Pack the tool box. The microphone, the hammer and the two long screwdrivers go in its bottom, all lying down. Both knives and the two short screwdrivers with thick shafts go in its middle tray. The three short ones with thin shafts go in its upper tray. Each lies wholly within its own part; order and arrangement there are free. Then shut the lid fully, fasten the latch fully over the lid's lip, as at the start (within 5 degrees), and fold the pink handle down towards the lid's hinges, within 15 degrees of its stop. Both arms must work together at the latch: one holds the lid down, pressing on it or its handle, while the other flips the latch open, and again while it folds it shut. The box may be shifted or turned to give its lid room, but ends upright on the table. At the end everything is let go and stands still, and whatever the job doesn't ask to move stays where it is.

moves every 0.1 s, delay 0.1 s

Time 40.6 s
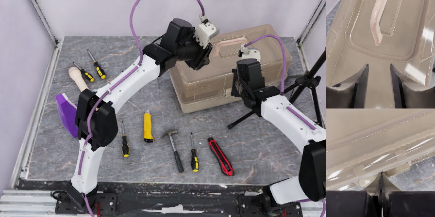C560 R561697391507561579600498493000 L537680407577546545551499414030

R500514499 L498510498497500502500
R500515499 L498510497497500502500
R499514499 L498509497497500502500
R499514499 L498509497497500502500
R499514499 L498509498497500502500
R499514499 L498509498497500502500
R499514499 L499509498497500502500
R499514499 L499509498497500502500
R500514499 L498509498497500502500
R500514499 L498509498497500502500
R501515498 L498511498497500502500
R501516498 L498512498497500502500
R502516495 L498512498497500502500
R503517491 L498512498497500502500
R504517488 L498512498497500502500
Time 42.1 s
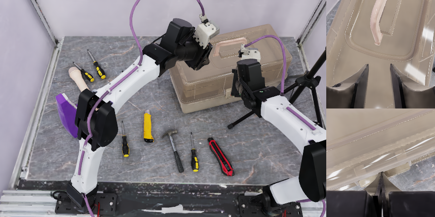C560 R561697391506560580600499493000 L537680407577546545551499414030

R505517485496500500500 L498512498497500502500
R506517482495500500500 L498512498497500502500
R507518478494500499500 L498512498497500502500
R507517476493501499500 L498512498497500502500
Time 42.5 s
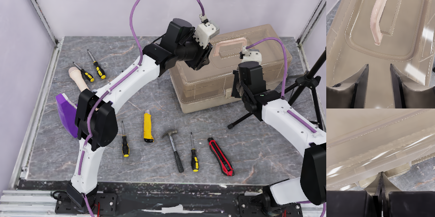C560 R561697390505557582600500493000 L537680407577546545551499414030

R508517474492501498500 L498512498497500502500
R508514475491501498500 L498512498497500502500
R508511475491501497500 L498512498497500502500
R508508475491501498500 L498512498497500502500
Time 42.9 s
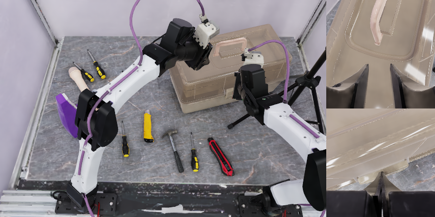C560 R562697388505556583600501493000 L537680407577546545551499414030

R508504477492501498500 L498512498497500502500
R508499479493501498500 L498512498497500502500
R507496481495501499500 L498512498497500502500
R505495482495501499500 L498512498497500502500
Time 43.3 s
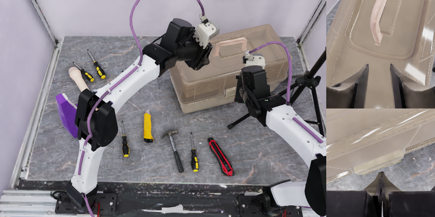C560 R563697384506560580600499493000 L537680407577546545551499414030

R505494486497501500500 L498512498497500502500
R504494487 L498512498497500502500
R505493487 L498512498497500502500
R504492486 L498512498497500502500
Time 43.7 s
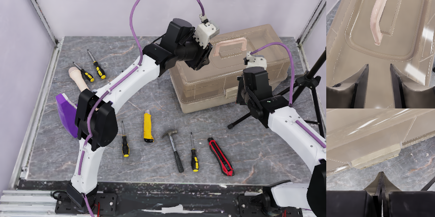C560 R564696382506561579600498493000 L537680407577546545551499414030

R504493486 L498512498497500502500
R503495488 L498512498497500502500
R502498490497501500500 L498512498497500502500
R502500491497501500500 L498512498497500502500
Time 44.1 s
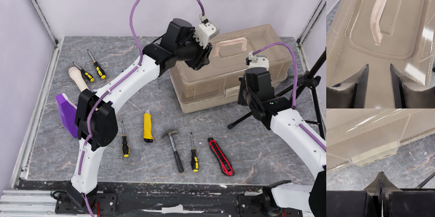C560 R564694380506560580600499493000 L537680407577546545551499414030

R502499492497501500500 L498512498497500502500
R503499493 L498512498497500502500
R502498494 L498512498497500502500
R501496496 L498512498497500502500
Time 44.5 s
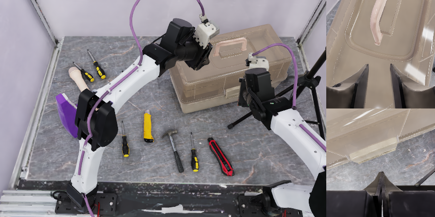C560 R565695379507562578600498493000 L537680407577546545551499414030

R500496499 L498512498497500502500
R500498500 L498512498497500502500
L498512498497500502500
L498512498497500502500
